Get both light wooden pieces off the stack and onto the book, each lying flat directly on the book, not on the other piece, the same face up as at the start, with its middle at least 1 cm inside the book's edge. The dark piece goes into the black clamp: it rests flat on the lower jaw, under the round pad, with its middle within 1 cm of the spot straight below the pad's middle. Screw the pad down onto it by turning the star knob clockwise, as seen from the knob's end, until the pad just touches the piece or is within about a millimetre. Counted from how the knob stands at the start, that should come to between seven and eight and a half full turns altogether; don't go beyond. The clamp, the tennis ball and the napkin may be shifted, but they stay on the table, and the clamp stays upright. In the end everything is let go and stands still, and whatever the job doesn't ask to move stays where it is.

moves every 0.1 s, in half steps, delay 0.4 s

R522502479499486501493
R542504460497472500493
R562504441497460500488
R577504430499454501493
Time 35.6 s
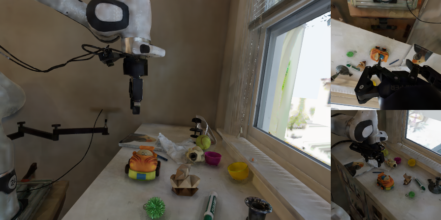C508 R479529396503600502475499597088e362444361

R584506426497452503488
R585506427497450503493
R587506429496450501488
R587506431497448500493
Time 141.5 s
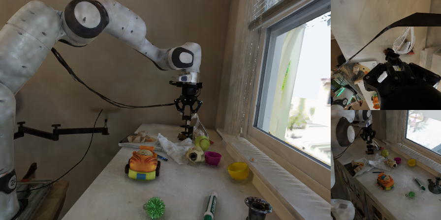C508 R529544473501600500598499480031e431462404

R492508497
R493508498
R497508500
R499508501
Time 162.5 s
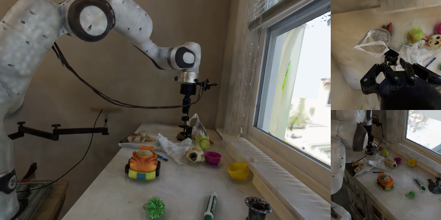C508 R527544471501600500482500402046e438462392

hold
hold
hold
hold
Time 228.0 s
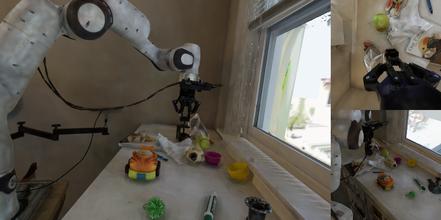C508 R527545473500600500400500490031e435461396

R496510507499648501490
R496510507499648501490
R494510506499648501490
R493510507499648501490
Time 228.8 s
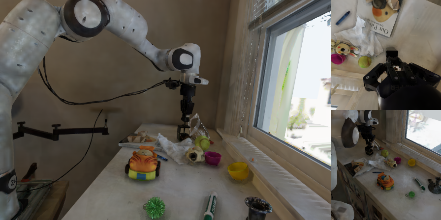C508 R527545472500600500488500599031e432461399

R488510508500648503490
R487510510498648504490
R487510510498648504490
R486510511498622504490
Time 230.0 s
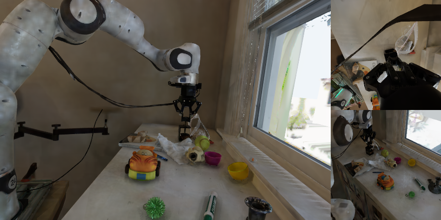C508 R528545472502600502598499481031e428461403

R491510511
R497508508
R501508504
R503508503
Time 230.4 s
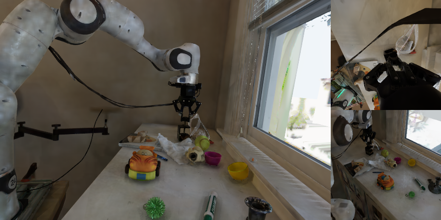C508 R527545472501600501598499480031e428461404

R501508501
R501508501
R501508501
R503508500
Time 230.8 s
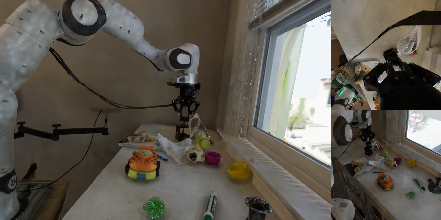C508 R526545473500600500598500480031e429461405

R503508500
R501508501
R501508501
R501508501
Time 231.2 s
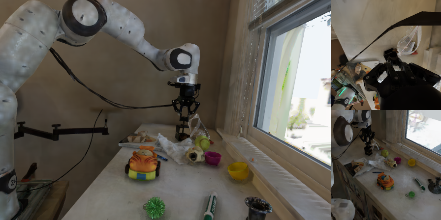C508 R526545473499600500598501480031e429462405

R501506501499500499534
R501504501499500499534
R501488501499500499534
R504466499500500497525
R507440496502502496515
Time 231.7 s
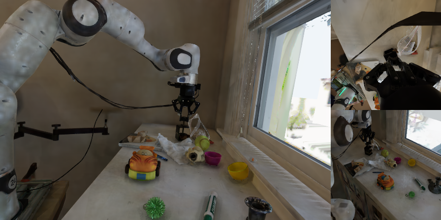C508 R526545473499600500598501480031e429462405

R506426494502502496506
R504430493502486496500
R502438490500468497500
R502452487500428497500
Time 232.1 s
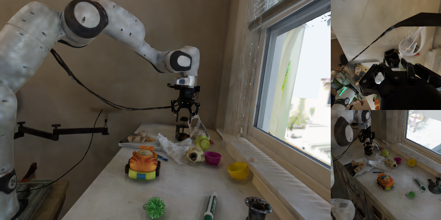C508 R525547474498600499598502481062e430463405

R502462484500394497500
R503468480500370497500
R503470480499358496500
R503470480500354494500
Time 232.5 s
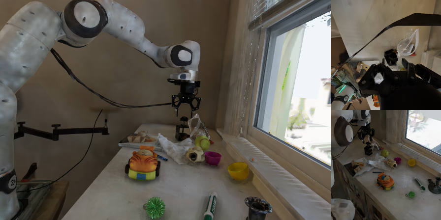C508 R526541475498600500599502488065e430463405

R502468482500352494500
R502468482500352494500
R505468482502350493500
R505470482500350492500
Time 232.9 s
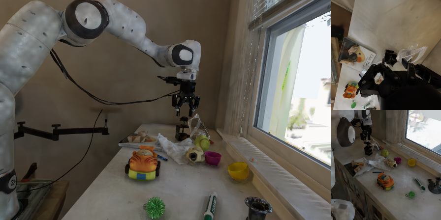C508 R526541475497600501588502547065e431463404

R508470482500350492500
R508472482500350492500
R509472483502350490500
R509472483502352490500
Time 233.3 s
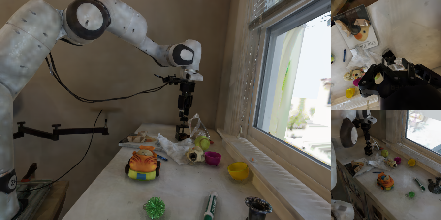C508 R525541475496600501534501594065e433463402

R510472485502352490500
R510474485502350490500
R510474485500350489500
R510476485500350489500
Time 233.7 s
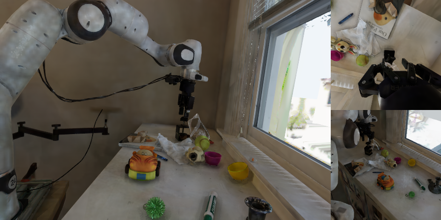C508 R525541475495600500462498593065e434463400

R510478485500350489500
R510480485499350490500
R510482482499350490500
R509484483499350490500
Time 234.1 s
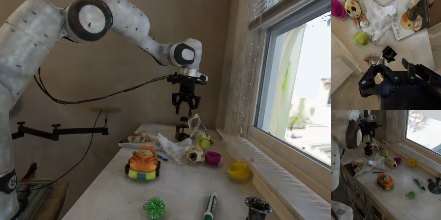C508 R525540475496600501410496544065e435462398

R509484483499350493500
R508486482497350491500
R509484483497350491500
R509492486497376491500
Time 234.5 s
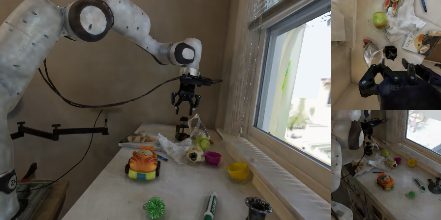C508 R525539475497600501404497472065e436462396

R509500486497402491500
R509510486497434491500
R507514485497456491500
R509514486497472491500
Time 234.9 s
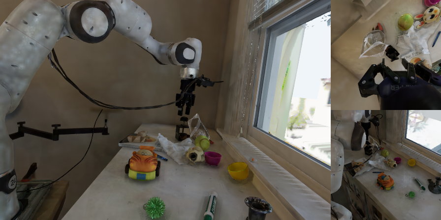C508 R525539475497600501447500415065e438463394

R510510488499478490500
R512508489499484490500
R512506489497488489500
R512506489497490489500
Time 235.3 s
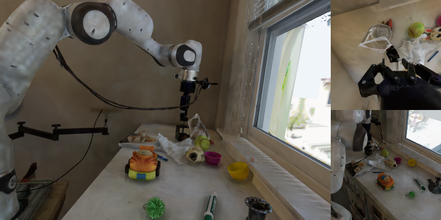C508 R525542475496600501476500403065e439464394

R510504490497492489500
R510498490497492489500
R512492489497492489500
R512488489499492490500
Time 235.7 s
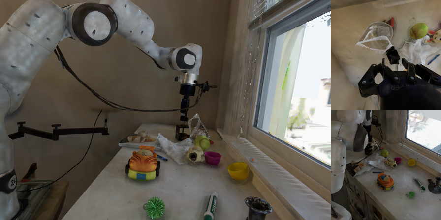C508 R525545475495600501480500402065e440464394

R512486489499492490500
R512486489499492490500
R507488490499494490500
R502488490499496493500
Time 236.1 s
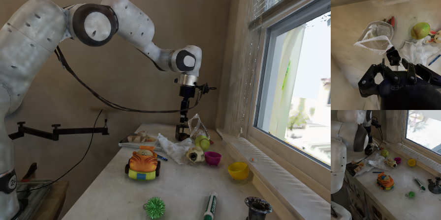C508 R525547475495600500480500402065e440464394

R496490490
R495492491
R497498494
hold
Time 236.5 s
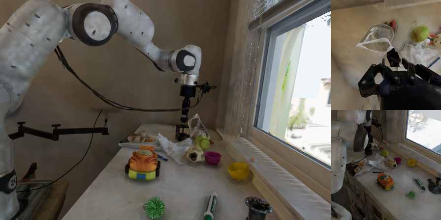C508 R526546474499600501483500401065e440464393

R503504500
R504504502
R504502502
R503502503
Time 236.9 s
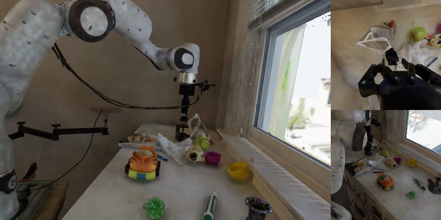C508 R526545473500600500484500401065e438462393

R503502503
R503500503
R501500504
R501500504
R501500504500506500490
R501500504500512500490
R500500506500512500471
R500500506500510500478
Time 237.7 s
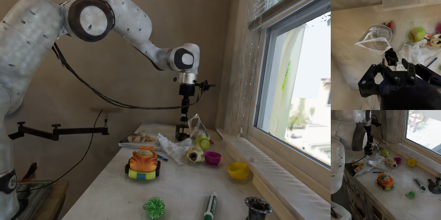C508 R526545473500600500484500401065e438462392

R498500507500508500482
R498500507500508500491
R497500506500508500500
R498500504
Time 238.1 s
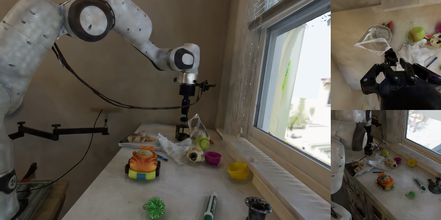C508 R526545472500600500482500402046e438462392

R498500504
R498500504
R498500504
hold
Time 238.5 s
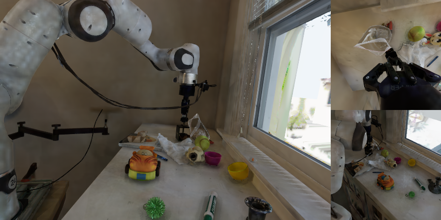C508 R526545473501600500479500402032e438462393

hold
hold
hold
hold
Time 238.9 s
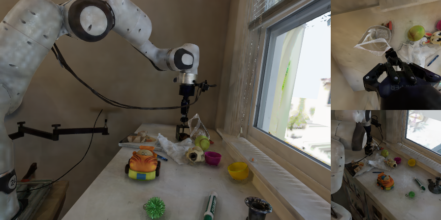C508 R526545473501600499478500402032e438462393

hold
R500502500501510501468
R500504500501522501468
R500506500501538501469
R500508500501548501469
R499508501501580501469
R499508501500610500490
R497508500500632500490
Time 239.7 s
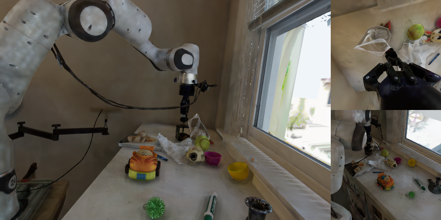C508 R526545473501600500472500404031e438462393

R497508500500644500490
R497508497500648500490
R496508496500650500490
R497508494500650500490
